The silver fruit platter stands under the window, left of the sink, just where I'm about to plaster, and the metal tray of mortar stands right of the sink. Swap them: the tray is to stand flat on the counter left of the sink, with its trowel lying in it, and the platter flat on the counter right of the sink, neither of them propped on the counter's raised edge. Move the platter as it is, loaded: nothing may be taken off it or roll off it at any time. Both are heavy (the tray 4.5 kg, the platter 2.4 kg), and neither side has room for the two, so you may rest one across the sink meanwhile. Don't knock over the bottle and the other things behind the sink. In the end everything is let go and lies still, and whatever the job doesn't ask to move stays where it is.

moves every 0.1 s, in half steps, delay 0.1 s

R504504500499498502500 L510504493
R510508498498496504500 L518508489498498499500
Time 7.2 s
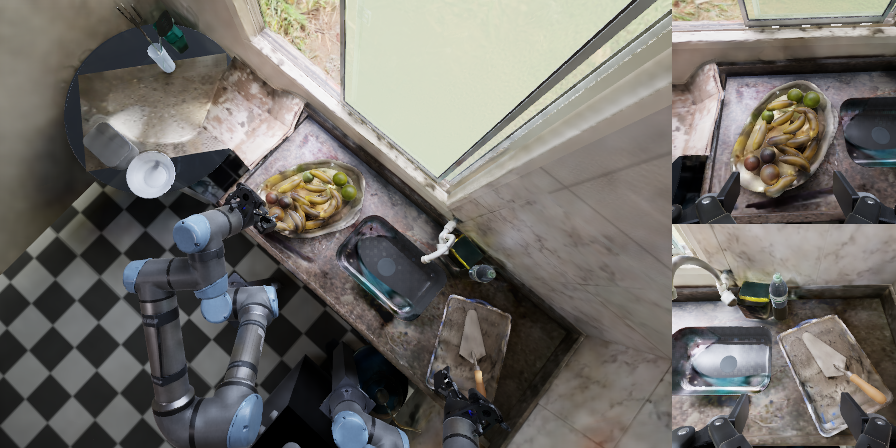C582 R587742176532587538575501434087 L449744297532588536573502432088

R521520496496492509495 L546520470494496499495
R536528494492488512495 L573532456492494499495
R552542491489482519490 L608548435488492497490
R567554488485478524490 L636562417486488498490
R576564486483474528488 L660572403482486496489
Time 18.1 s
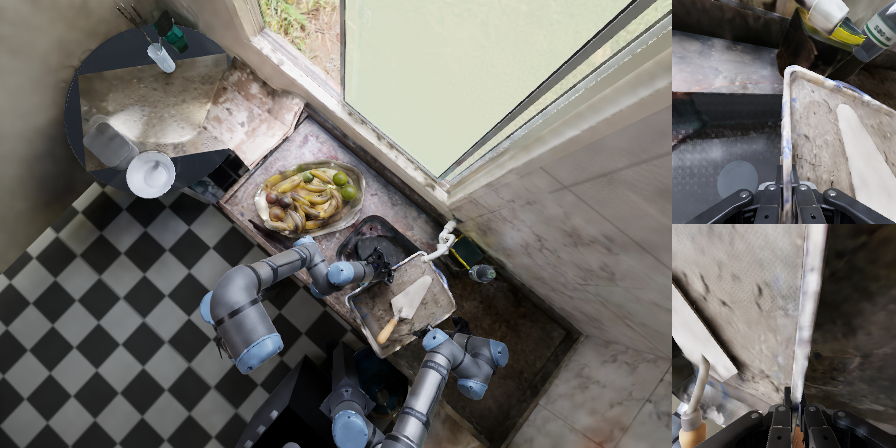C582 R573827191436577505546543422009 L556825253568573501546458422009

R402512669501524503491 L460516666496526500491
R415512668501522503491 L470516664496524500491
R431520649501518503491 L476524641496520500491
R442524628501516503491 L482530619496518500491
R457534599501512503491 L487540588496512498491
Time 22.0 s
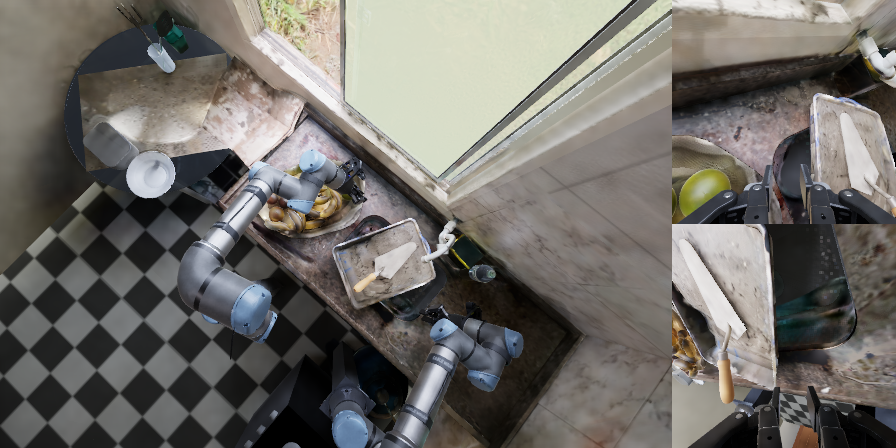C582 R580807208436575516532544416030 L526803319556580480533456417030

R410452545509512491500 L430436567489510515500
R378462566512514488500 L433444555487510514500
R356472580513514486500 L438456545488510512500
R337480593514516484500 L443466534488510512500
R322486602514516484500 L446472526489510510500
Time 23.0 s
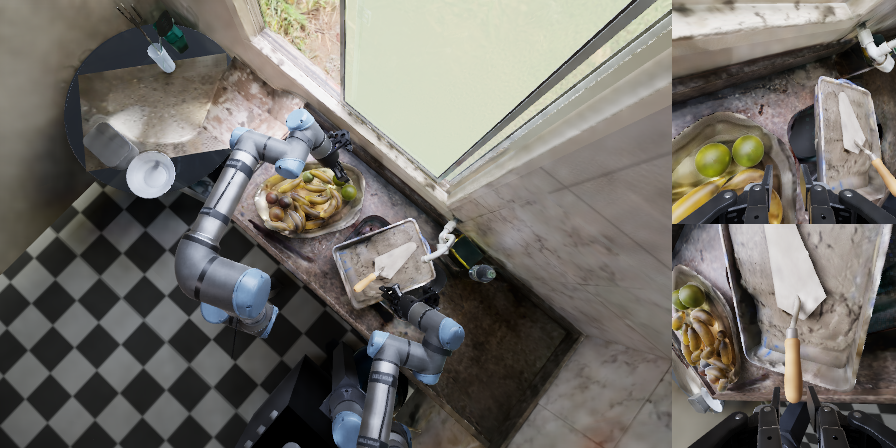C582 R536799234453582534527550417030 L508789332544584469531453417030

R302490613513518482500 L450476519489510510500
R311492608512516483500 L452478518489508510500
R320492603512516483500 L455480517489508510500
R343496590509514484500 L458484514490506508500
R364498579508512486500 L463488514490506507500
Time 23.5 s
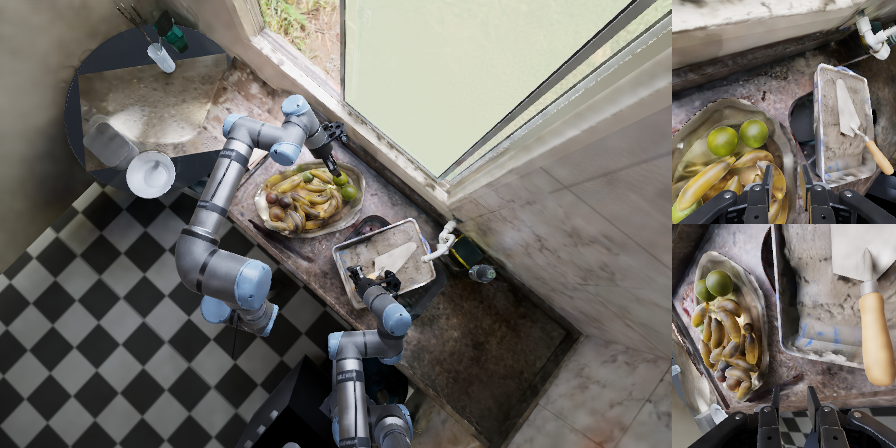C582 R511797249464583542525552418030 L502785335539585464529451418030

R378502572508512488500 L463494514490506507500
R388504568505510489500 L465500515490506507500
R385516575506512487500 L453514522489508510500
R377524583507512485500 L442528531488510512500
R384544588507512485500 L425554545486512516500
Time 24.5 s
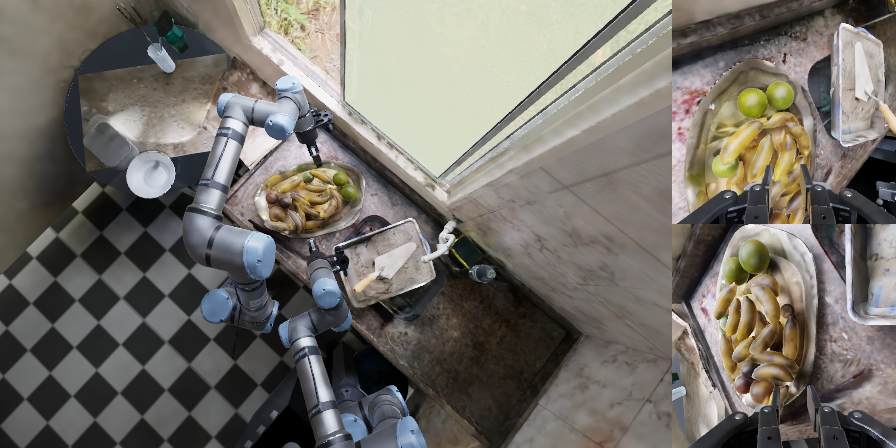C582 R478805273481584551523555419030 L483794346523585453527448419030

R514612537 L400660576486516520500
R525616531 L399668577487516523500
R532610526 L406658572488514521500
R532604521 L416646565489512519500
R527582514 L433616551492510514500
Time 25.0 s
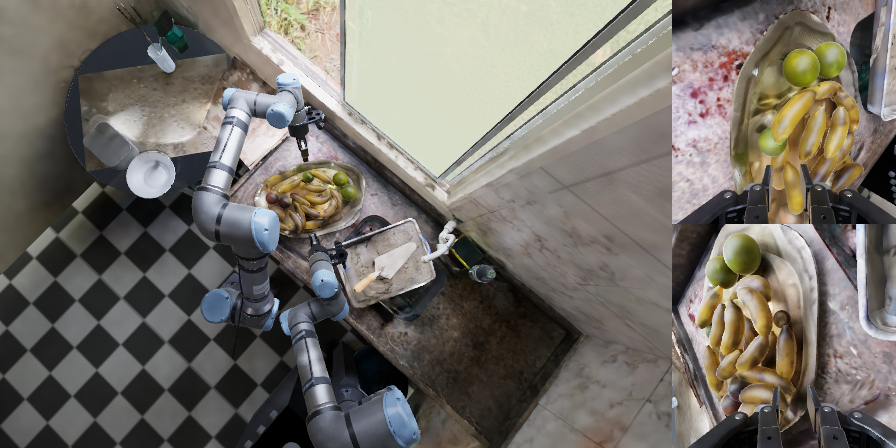C582 R480820279483584552523555420030 L469816358509584447526447420030

R520566509 L449590536493508510500
R514544504 L468560523495504506500
R508530501 L480538511496502505500
R504520500 L489524504
R502514496 L494516499
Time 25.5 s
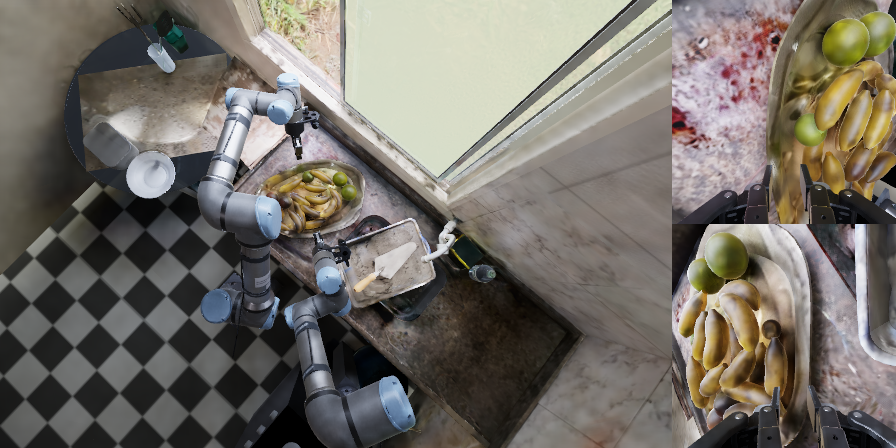C582 R483828281483584552523555420030 L461828364503583445526446420030

R502512496 L497512497
R502510496 L500510496
R502510496 L500508496
R501506498 L500506496
R500504500 L499504497
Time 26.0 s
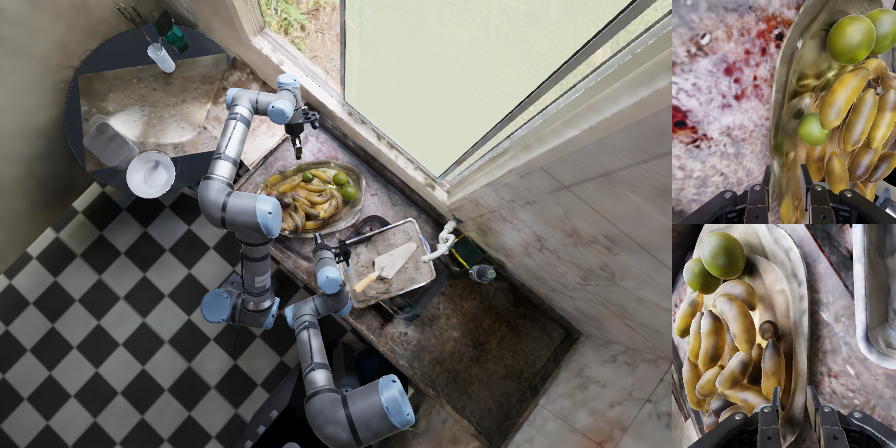C582 R483829281483584552523554419030 L461829364502583444527446420030

L501502498
hold
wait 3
R499504502501502498500 L501506498
R499512502 L502512496
R498534504 L503534493
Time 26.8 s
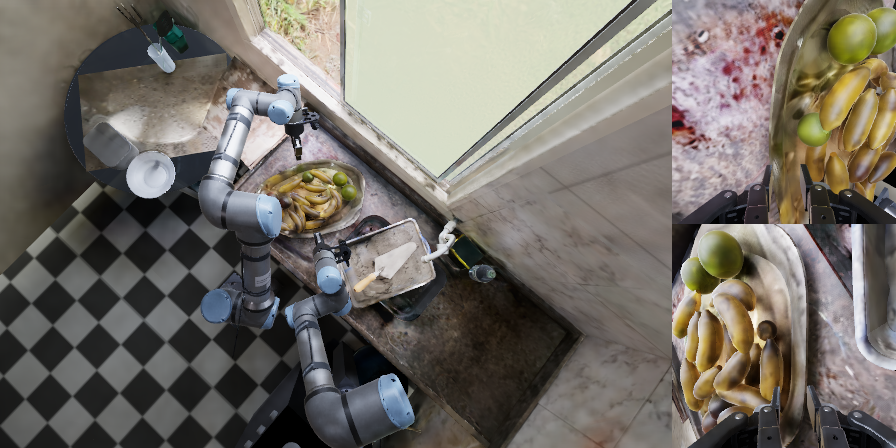C582 R483830281484584552523554419030 L461830364503583444527445421030

R496554505 L505552489
R495568511 L506564481
R493576516 L505572474
R493566521 L507564470
R491554525 L507554470
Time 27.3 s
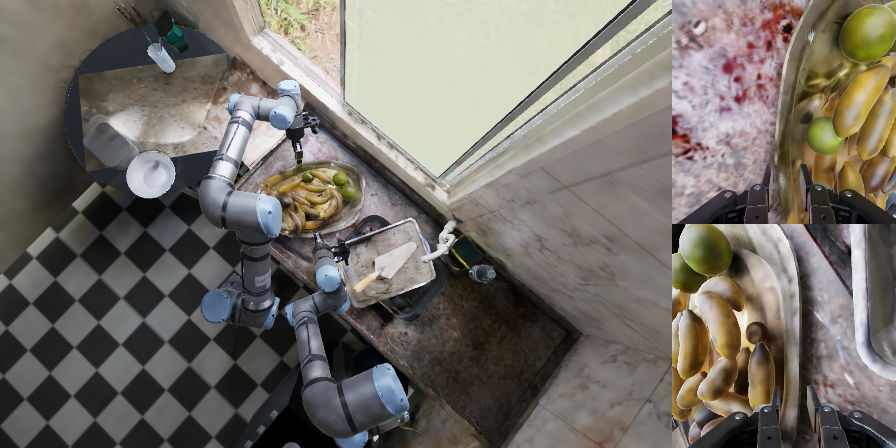C582 R483837282485584552523554419030 L461837362503583444527445421030

R491540525 L506540472
R494530524 L507528475
R494520517 L506516483
R497514512 L506508487
R499508506500500500493 L505504494503502499494
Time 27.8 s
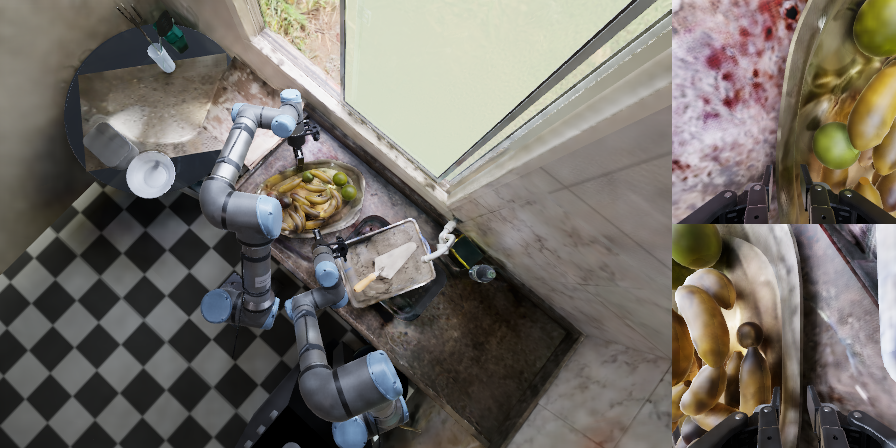C582 R481843286485584552523554419030 L461844358503582443527445421030

R500506504500500500493 L506502496503502499494
R499504502500500500490 L505500498503502499491
R499504502500500500490 L504500500500502500491
R500502500500500500492 L504498500500502500493
R500500500500500500495 L504496500500502500494
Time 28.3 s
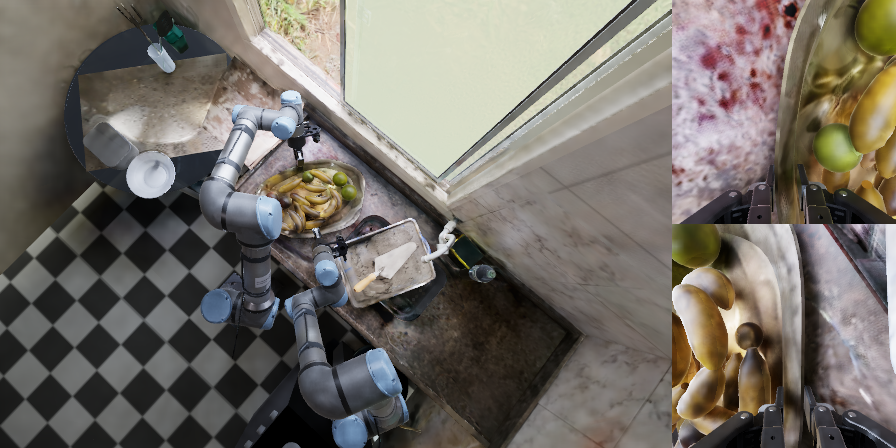C582 R481844286485584552523554419021 L462844357503583444527445421022

R500500500500500500479 L504496500500500500478
R500498500500500500480 L503498499500500500479
R500498500502500501481 L501498498500500500481
R500496500502500501482 L501498498500500500482
R500492500502500501482 L501494498500500500482
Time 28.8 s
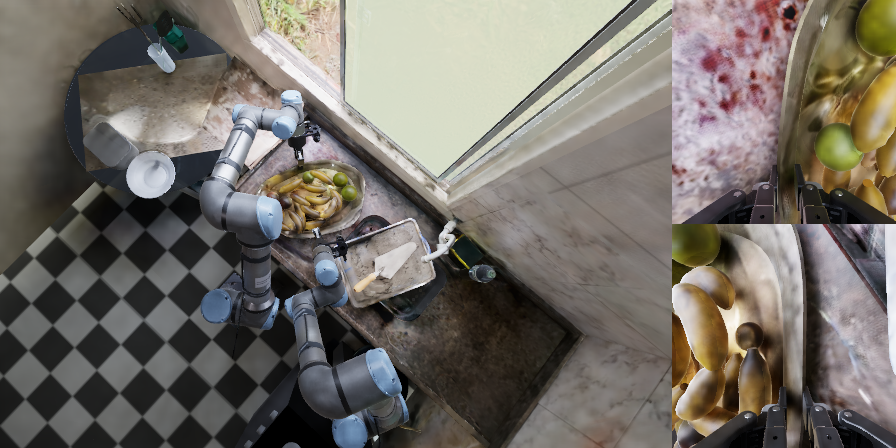C582 R481844286485584552523554419018 L462844357502583444526446420018

R499488502 L501490498
R499476502 L501478498
R499464502 L501466498
R499454502 L501454498
R499446502 L500448500
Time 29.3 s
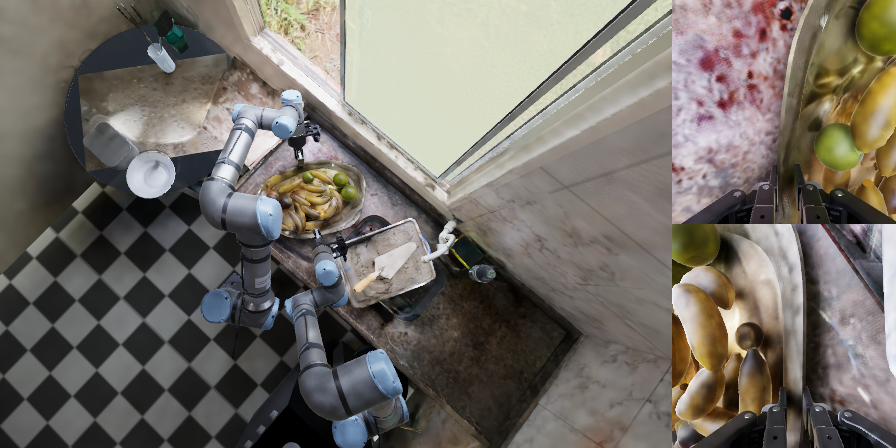C582 R481843286485584552523554419018 L462842357502583444526445421018

R498450504 L500452500
R498456504 L500458500
R498466504 L500470500
R498476504 L500480500
R498482504 L500486500
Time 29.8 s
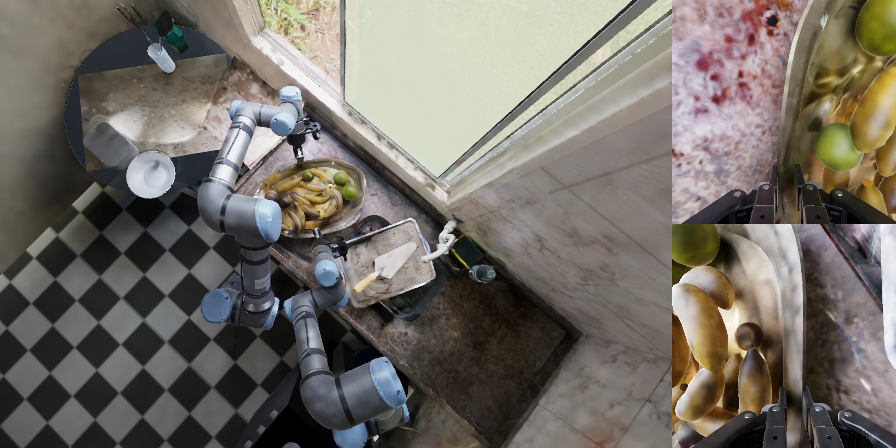C582 R481837286485584552523554419018 L462837357502583444526445421018

R498486504 L500490500
R498488504 L500492500
R498490504 L500494500
R498490504 L500494500
R498490504 L500494500
R503484499502498501490 L500486496500498500490
R507478494502496501490 L499480488500496500490
R518458484502490501490 L495460472500488500490
R530442472502482501490 L491444456500482500490
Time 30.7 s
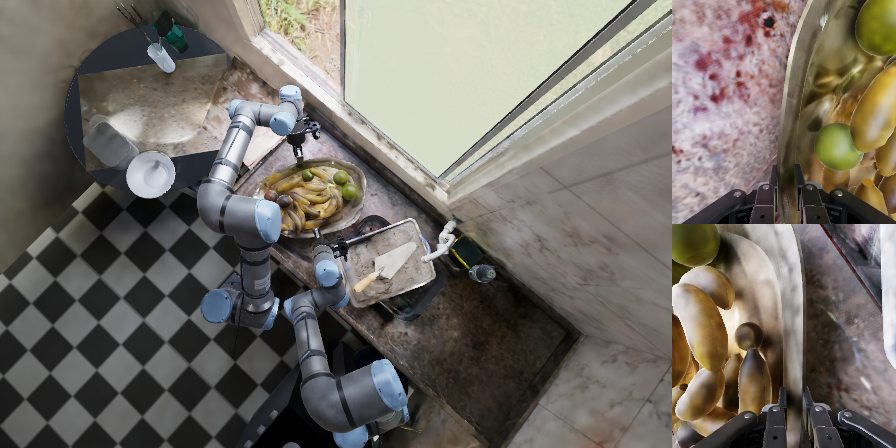C582 R482836285484584552523554419018 L462835357502583444527446420018

R550420452502474501490 L489422427500472500490
R568400436502466501490 L489404403500466500490
R590392411502462501490 L499398370500460500490
R606390392502458501490 L509396344500456500490
R617394377502456501490 L521402323500456500490
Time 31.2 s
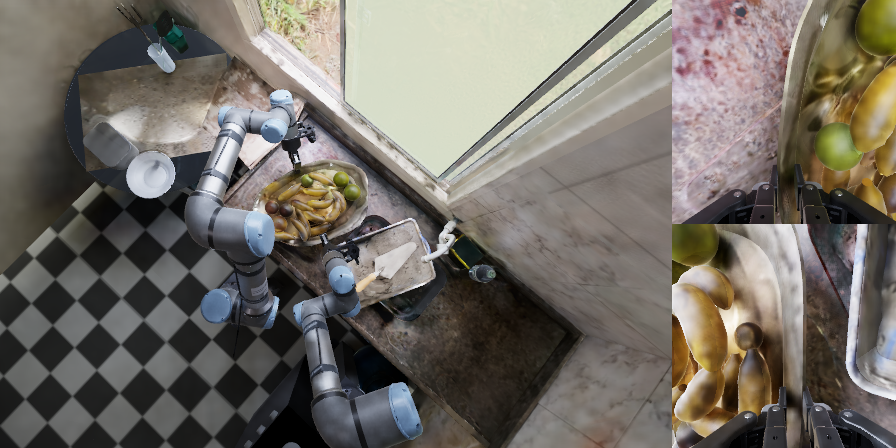C582 R492824276476585548536553423018 L461822343511583445539446425018

R625400368502456501490 L529408309498454499490
R627406364502456501490 L536414303498456499490
R627410364502458501490 L540418299498456499490
R629416365501458503490 L547422298500458500490
R630420363501460503490 L554428298500458500490
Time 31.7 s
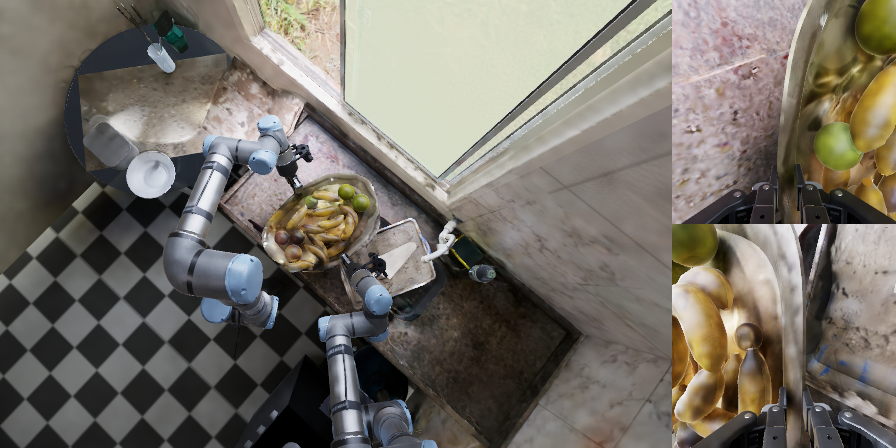C582 R509811258467585542551553432018 L465810317522583448553445435018

R633428365501460503490 L561436297500460500490
R635434366502462501490 L569442299501460498490
R636444368502464501490 L576452302501464498490
R637452371502466501490 L583458307501464498490
R639460376502468501490 L590468315501468498490
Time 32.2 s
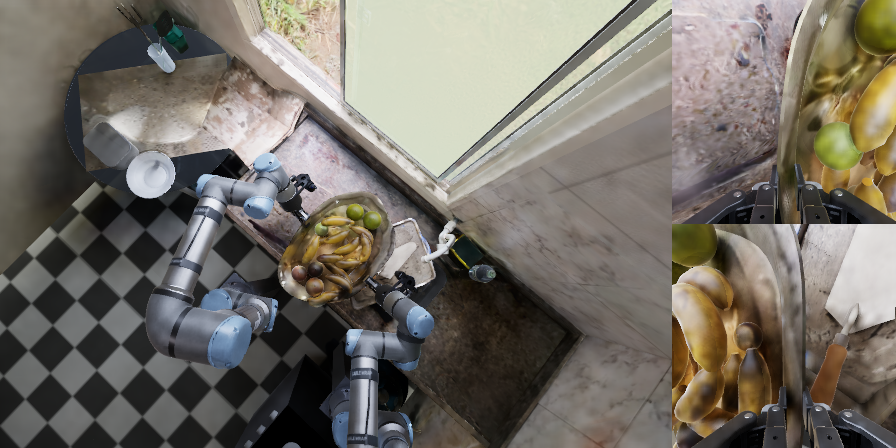C582 R532801236458585533564553445018 L476799284533583455566445449018

R641468377504470502490 L596476317500468500490
R642476380504472502490 L602484322500470500490
R644482381504474502490 L607490327500472500490
R642488384502476501490 L608496334500474500490
R640492390502476501490 L608500338500476500490
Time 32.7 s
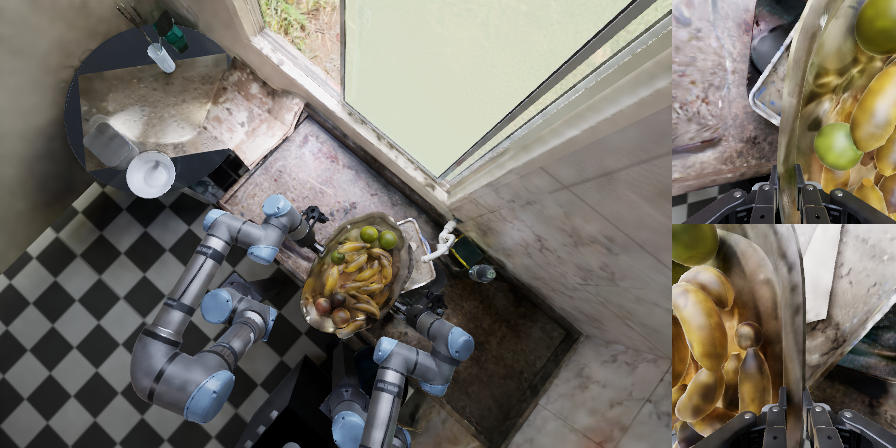C582 R554798218453584527571554456018 L491797257539583460574446460018

R634498393502478501490 L607502346501478498490
R629500398502480501490 L604504352501478498490
R626504405502480501490 L601506359501480498490
R624506411500480500490 L600508365501480498490
R625510418500480500490 L600510370500480500490
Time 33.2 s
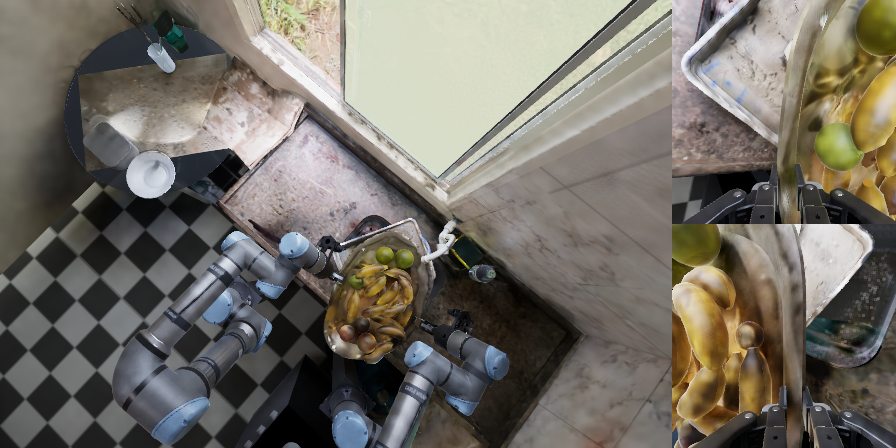C582 R574798203450584522576554464017 L507797234544583466578446468018

R625514422500478500490 L601514372500478500490
R627520428500478500490 L605520374500478500490
R630524431500476500490 L607524375498476499490
R636530436500476500490 L613532376498474499490
R642534439500474500490 L618536374499472497490
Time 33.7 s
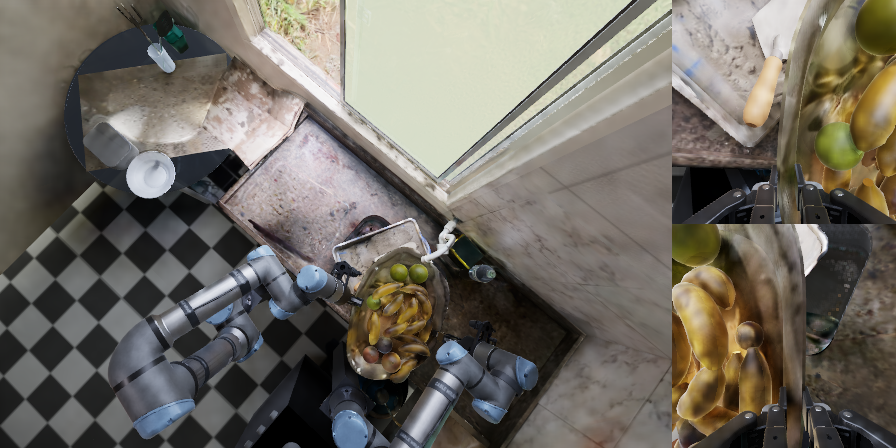C582 R591801193448584517579554472017 L521800217547583470581446476018

R651542443500472500490 L630544372501470498490
R658550446500470500490 L637550371501468498490
R666560454501466498490 L647560369501466498490
R670566458501464498490 L653568369500464500490
R672572464501462498490 L659572370498462499490
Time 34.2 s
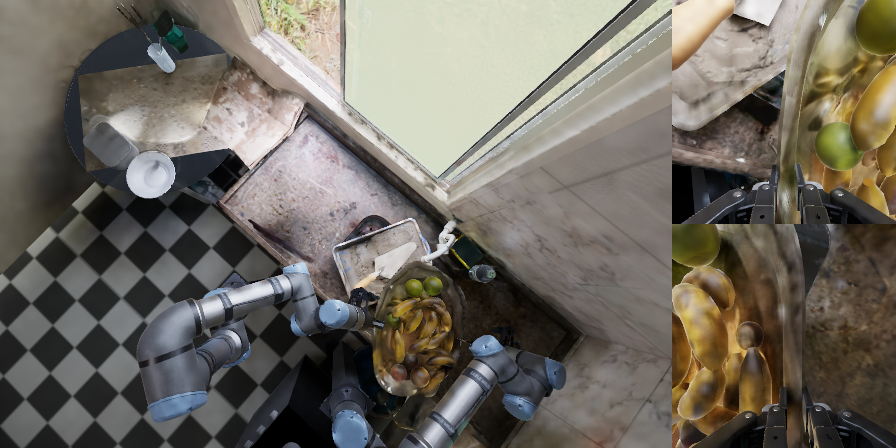C582 R613807185446584508582555484017 L541807198551583478583446488018

R673576466500462500490 L661576371498462499490
R672578468500462500490 L665578373499462497490
R672578470500462500490 L666578375499462497490
R669578471500462500490 L666578375501462498490
R666578472500462500490 L668578376501462498490
